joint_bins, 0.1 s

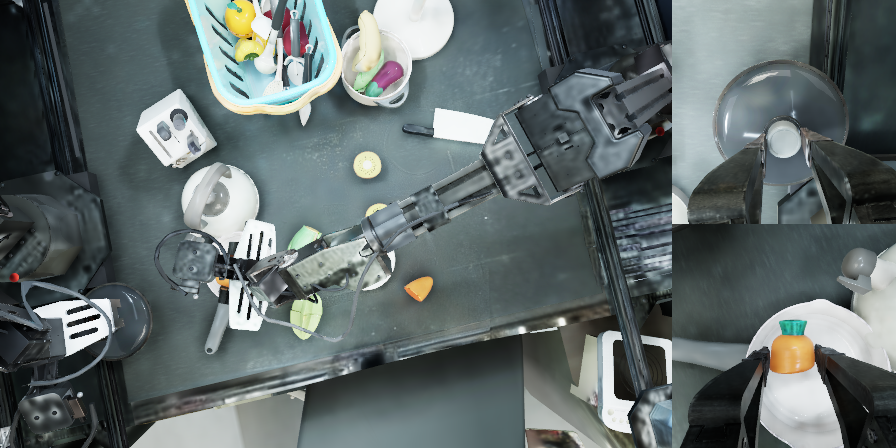R joints 14 49 -31 -22 39 51, -122 193 46, 8 60 -80, 92 -34 -16, 33. L joints -53 -34 60 -7 54 37, -151 371 94, -17 -1 -99, -6 100 -1, 26. Camera -118 20 727, 5 -2 -100, -22 -97 0

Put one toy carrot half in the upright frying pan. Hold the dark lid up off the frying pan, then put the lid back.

128 128 128 128 128 128 70 128 128 128 128 128 128 47
